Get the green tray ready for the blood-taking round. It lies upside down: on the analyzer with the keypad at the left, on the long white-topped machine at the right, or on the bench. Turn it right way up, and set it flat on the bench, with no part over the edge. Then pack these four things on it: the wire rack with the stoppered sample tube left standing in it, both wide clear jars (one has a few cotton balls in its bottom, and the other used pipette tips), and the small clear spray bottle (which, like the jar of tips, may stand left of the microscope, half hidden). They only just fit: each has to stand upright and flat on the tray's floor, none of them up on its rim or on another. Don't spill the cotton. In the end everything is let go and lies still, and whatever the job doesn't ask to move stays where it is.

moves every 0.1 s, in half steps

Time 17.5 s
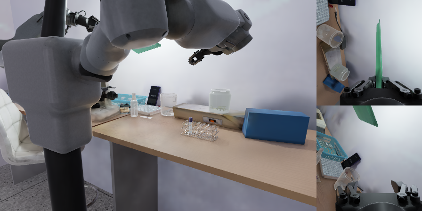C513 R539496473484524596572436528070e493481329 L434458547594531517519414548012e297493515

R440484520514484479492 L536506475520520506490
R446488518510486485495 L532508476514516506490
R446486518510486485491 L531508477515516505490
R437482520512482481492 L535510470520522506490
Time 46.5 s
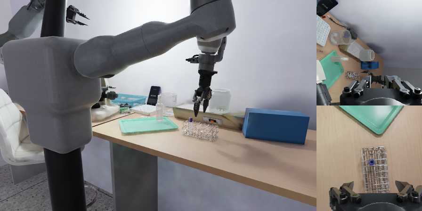C513 R546559464492599506557499582088e531474371 L405448540590541487539409488032e296488513

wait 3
R503530506500494500500
R504554510500490500500
R501550501499492501500e501474521
R499542499e496466520
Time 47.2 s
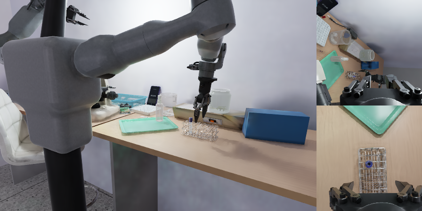C513 R547566466491599507553498585088e532473373 L405448540590541487539409488032e296488513

R503536494
R496534496
R494522497497498500500
R496518498e500486511
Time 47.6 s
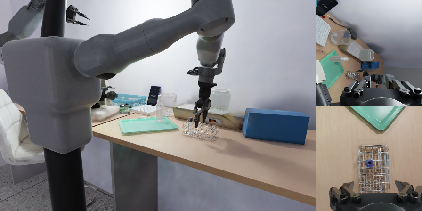C513 R547572466492599506553499585088e532471375 L405448540590541487539409488032e296488513

R497518500e500484511
R497518494
R497516497
R496516498
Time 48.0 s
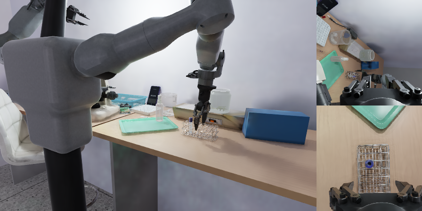C513 R547575466492600506552499585088e532469377 L405448540590541487539409488032e296488513

R497516500
R496516501
R497510500500500503460
R497504500499500501460
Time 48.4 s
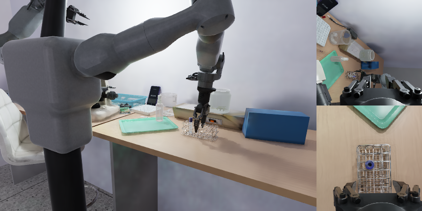C513 R546577466492599506552500585070e532470378 L405448540590541487539409488032e296488513

R500502500500500500460
R499500499500500500460
R499500499500500500460
R497500500500500500460
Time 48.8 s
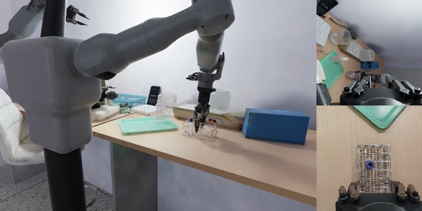C513 R546577466492600505552500585063e532469378 L405448540590541487539409488032e296488513

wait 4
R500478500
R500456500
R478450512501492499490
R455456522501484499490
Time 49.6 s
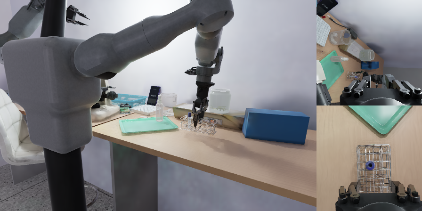C513 R543570467491599505549500587063e531467377 L405448540590541487539409488032e296488513

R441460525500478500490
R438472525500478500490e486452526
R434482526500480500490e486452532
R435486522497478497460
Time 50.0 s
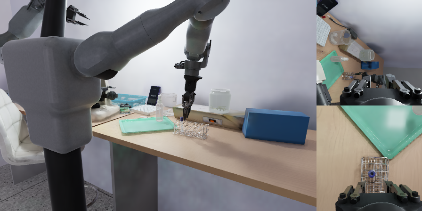C513 R530565472490599505536499593031e529460382 L405448540590541487539409488032e296488513

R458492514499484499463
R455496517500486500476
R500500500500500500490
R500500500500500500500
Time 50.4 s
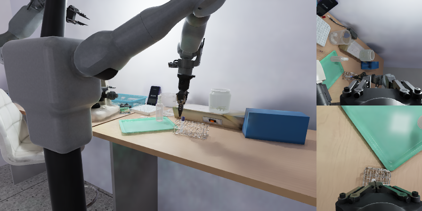C513 R525564474490599504531499595000e529457384 L405448540590541487539409488032e296488513

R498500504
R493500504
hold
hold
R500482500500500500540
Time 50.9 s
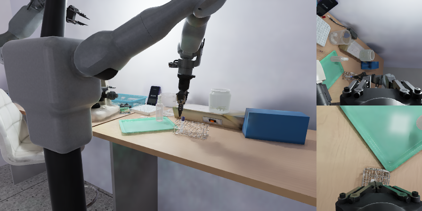C513 R525563474490599504531499595004e529457384 L405448540590541487539409488032e296488513

R500462500500500500540
R519466496501504499540
R533480491501510499540e486480491
R537494487500512500540e486480494
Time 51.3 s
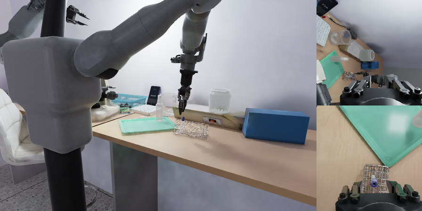C513 R528558473490599505535499594060e527455382 L405448540590541487539409488032e296488513

R539496486499510499537
R532500490499510499522
R519500494500506500510
R516500494500504500500
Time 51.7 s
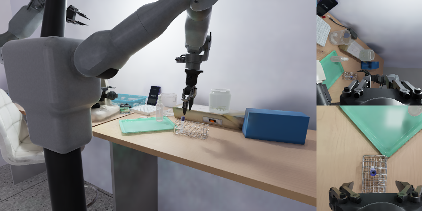C513 R533558471491599505540499592089e526454381 L405448540590541487539409488032e296488513

R516500494500504500500e491484503
R516500494500504500500e490482504
R517500492499504499500
R516500494500506500500
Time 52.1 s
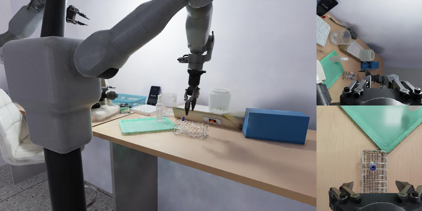C513 R536558470491599505542499591089e525453381 L405448540590541487539409488032e296488513

R514500495
R511500498
R506500497
hold
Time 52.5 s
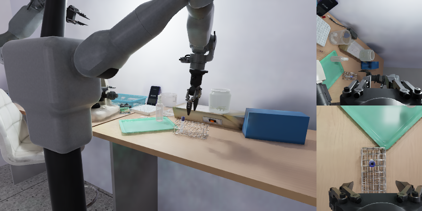C513 R538558469491599505544499590089e525453381 L405448540590541487539409488032e296488513

hold
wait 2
R500530500
R499554501500502500500
R493554495
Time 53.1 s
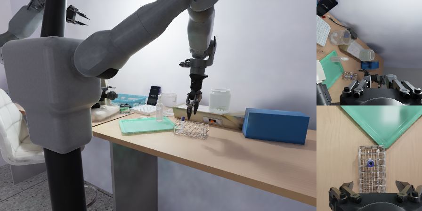C513 R538564470491599506544499590089e526455382 L405448540590541487539409488032e296488513

R492544497
R494538500
R493536498
R494520500e513524499
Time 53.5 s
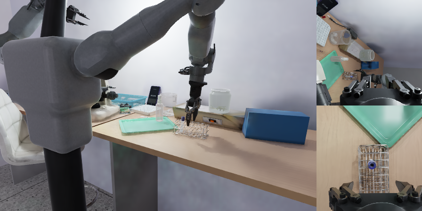C513 R538571469491599505544499590089e528457383 L405448540590541487539409488032e296488513

R494516500e514526498
R494518505
R496520501
R497516500
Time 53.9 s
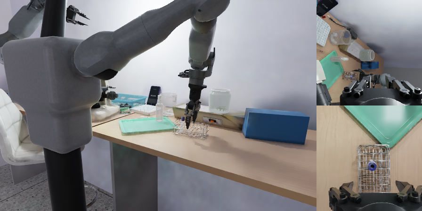C513 R537574470491599505544499590089e530460383 L405448540590541487539409488032e296488513

R497516500
R496516501
R494514500e508518500
R497508500499500499460e507516496
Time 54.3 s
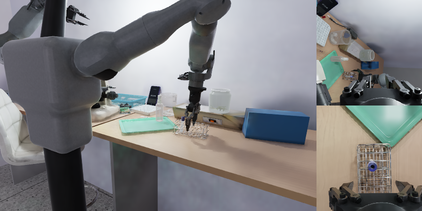C513 R537577470492600505544499590084e531462383 L405448540590541487539409488032e296488513

R496504501499500501460
R496500501499500501460
R497500500500500500460
R499500499500500500460
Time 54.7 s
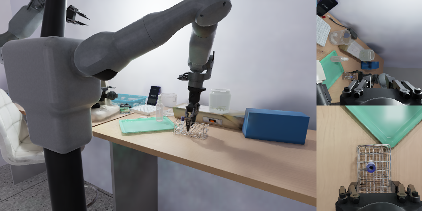C513 R537577470491600504544500590063e531463383 L405448540590541487539409488032e296488513

R500500500500500500460
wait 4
R506494497
R512486495
R499466501503498500490
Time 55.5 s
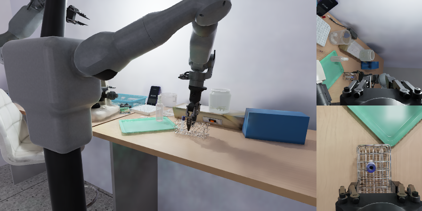C513 R537575469491599504544500590063e531462383 L405448540590541487539409488032e296488513

R481452509503496500490
R457456518501488499490
R444464522501482499490
R434470520500478500490
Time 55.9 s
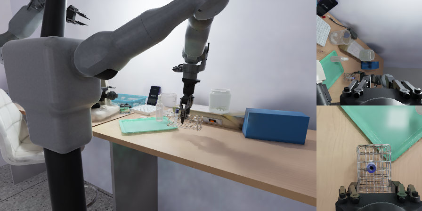C513 R528568472490599504536500593063e529459383 L405448540590541487539409488032e296488513

R458482514499486499490
R458488517500486497490
R444490522500482500490
R431488526500478500490
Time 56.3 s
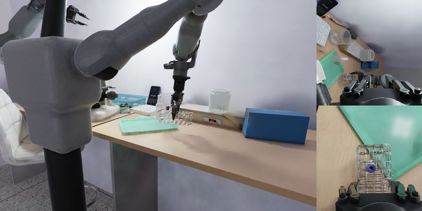C513 R518565476490599503526500597063e529455388 L405448540590541487539409488032e296488513

R458494517500486497490
R457496518499484499490
R444496525500482500490
R432496530500478500490
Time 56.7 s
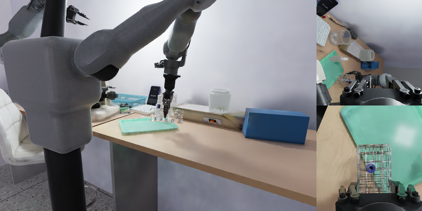C513 R507564481489599502515499599063e528451395 L405448540590541487539409488032e296488513

R457500518499486499490
R458500520499486499490
R445500529500482500490
R434502534501478499490
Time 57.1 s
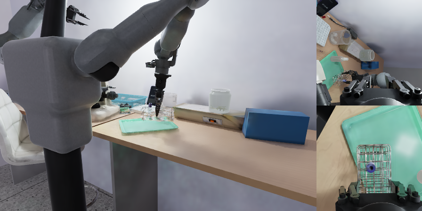C513 R497564486489599501504499600063e526448405 L405448540590541487539409488032e296488513

R458502520499484499490
R458504520499484499490
R448504532500482500490
R436504537500478500490e490498569
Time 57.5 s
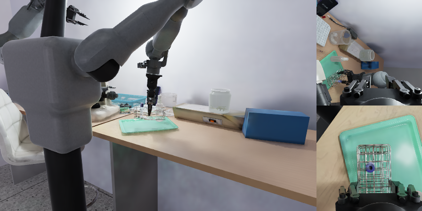C513 R487565491489599500491499600063e524446415 L405448540590541487539409488032e296488513

R461504525500486497490e495504545
R462508527499486499490
R453510538500482500490
R447510543500482500490
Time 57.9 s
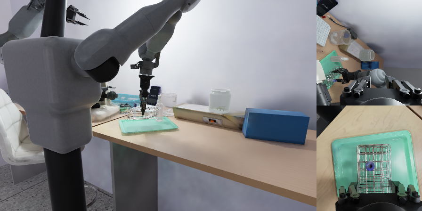C513 R478566498489599499481499598063e521446426 L405448540590541487539409488032e296488513

R462508530499486499490
R478510529501490499490
R486512532501494499490
R490512531
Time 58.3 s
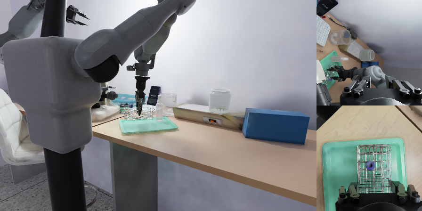C513 R473568504490599498475499597063e518446435 L405448540590541487539409488032e296488513

R491510525500496500490e496512528
R494508520e501512521
R494506517500496500490
R494504514
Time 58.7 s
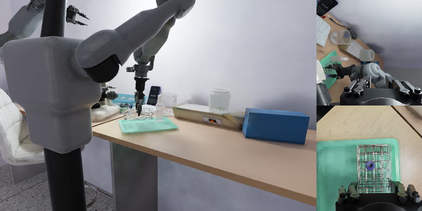C513 R472570508490599498473500596063e518448439 L405448540590541487539409488032e296488513

R494504514
R495504515
R497504514500496500490
R497502508
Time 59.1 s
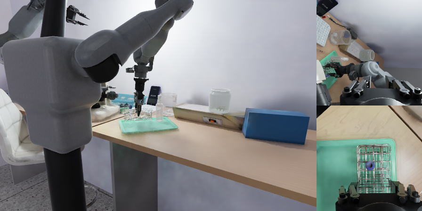C513 R471571510490599497472500596063e517449442 L405448540590541487539409488032e296488513

hold
hold
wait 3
R500508503
R500516503500502500490
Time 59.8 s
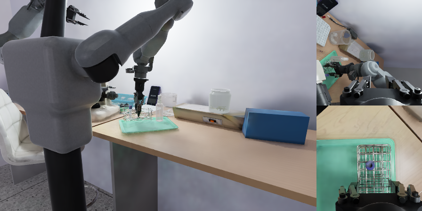C513 R471572511490599498471499596063e517449442 L405448540590541487539409488032e296488513

R500518500
R501512499
R501512499
R503516500
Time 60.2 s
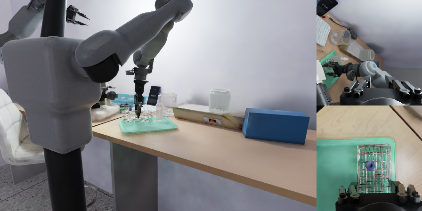C513 R471574511490599498472499596063e517450444 L405448540590541487539409488032e296488513

R501518499
R501516499
R501510499500502500518
R501508499500502500518
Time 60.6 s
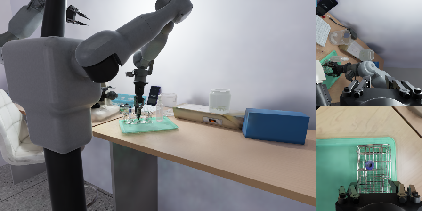C513 R471576511490599498472499596069e517451444 L405448540590541487539409488032e296488513

R503506497500500500516
R503502497500500500505
R502502496
hold
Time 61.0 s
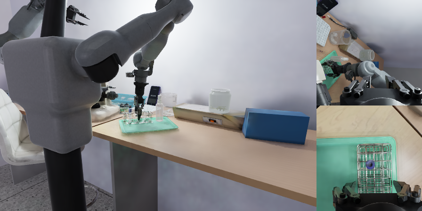C513 R471576511490599498472499596079e517451444 L405448540590541487539409488032e296488513

hold
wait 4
R503472500
R506444503
R508428512501502501500
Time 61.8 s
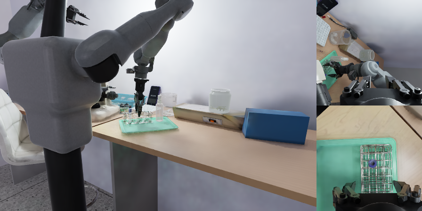C513 R472570510490599497473500596079e517449441 L405448540590541487539409488032e296488513

R511424515503504503500
R530422527505516512490
R549422539506526519490e536514448
R569428548506532521480e540524452
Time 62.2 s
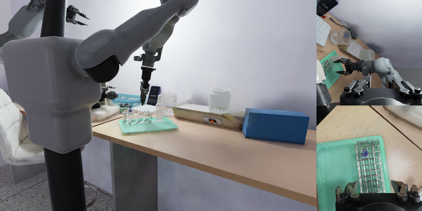C513 R479555515481598500485497599069e521448433 L405448540590541487539409488032e296488513

R570432549506532524484
R566448545505528520478
R562460541505524517486
R554468532504520516492
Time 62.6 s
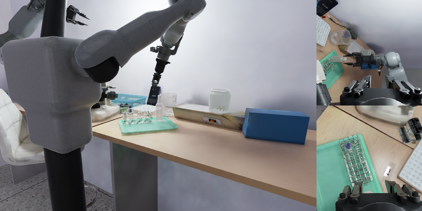C513 R491545523468594508504493600047e525452428 L405448540590541487539409488032e296488513

R558472533502520514492
R560476535502522514493e504510502
R558480533502520514495e504508504
R562486532502520514500
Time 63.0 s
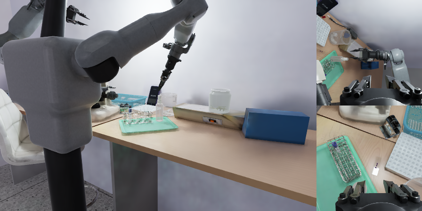C513 R502539530460590515519493598040e527455428 L405448540590541487539409488032e296488513

R564490534502522514500
R561494531504520513500
R537496520503512509500
R529500514501508507500
